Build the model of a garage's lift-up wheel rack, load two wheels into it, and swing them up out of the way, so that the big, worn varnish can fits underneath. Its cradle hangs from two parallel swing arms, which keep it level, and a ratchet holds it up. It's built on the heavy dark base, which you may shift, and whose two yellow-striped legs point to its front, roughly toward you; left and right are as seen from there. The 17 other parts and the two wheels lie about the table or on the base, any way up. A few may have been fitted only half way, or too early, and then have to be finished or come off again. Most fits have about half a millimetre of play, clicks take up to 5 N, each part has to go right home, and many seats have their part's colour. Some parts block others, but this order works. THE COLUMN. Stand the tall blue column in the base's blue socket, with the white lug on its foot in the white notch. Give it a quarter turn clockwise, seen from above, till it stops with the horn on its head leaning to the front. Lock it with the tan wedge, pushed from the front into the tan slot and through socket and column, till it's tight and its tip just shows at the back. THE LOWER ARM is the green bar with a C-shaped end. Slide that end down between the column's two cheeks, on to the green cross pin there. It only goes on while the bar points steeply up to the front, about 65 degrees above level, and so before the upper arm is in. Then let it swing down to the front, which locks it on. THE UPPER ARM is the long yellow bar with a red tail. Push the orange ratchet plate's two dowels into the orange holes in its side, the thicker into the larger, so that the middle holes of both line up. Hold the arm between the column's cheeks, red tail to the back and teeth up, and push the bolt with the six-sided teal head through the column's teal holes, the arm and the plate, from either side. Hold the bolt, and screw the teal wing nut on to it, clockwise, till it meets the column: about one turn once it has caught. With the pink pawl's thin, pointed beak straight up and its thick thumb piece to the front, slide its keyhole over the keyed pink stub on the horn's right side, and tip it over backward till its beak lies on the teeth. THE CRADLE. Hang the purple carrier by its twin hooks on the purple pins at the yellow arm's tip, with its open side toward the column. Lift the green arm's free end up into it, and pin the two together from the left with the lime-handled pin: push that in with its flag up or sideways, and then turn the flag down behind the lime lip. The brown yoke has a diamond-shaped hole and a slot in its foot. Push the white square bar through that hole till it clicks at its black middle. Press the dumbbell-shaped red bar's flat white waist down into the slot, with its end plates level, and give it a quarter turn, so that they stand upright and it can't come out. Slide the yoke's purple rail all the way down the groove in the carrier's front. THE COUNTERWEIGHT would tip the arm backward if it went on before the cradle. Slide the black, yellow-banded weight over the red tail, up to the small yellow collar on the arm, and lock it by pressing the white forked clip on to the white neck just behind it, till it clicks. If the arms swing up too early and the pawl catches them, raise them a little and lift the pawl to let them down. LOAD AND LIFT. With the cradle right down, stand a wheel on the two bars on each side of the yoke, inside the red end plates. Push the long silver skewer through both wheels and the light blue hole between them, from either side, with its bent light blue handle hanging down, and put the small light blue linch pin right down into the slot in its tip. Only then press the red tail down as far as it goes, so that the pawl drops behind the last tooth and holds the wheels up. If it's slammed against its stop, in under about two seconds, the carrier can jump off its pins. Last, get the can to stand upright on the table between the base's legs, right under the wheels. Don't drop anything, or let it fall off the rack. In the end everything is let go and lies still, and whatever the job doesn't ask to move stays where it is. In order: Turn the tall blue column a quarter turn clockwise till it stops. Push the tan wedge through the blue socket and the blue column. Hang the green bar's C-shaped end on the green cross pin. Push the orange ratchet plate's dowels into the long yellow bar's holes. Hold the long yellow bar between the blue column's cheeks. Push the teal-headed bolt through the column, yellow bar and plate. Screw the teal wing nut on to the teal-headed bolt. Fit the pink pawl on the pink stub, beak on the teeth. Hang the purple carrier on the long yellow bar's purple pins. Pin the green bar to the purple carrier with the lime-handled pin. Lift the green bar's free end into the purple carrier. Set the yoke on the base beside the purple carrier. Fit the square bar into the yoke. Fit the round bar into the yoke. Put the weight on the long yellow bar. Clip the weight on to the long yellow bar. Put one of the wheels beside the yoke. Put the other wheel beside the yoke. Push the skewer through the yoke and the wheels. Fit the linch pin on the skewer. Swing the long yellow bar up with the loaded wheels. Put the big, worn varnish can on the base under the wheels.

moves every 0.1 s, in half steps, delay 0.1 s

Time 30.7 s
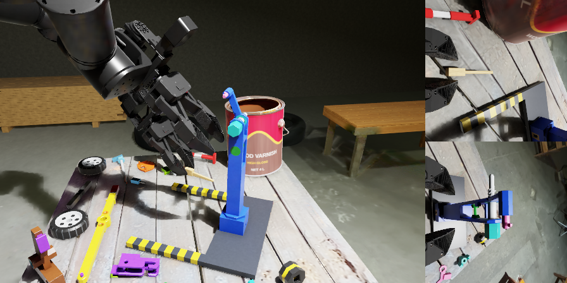C525 R504570390567570476465501406054e455489331 L486617450562571465449502414031e384519503

hold
L498502498500500500469
L498500500500500500469
L498500500502500500478
L500500500502500500489
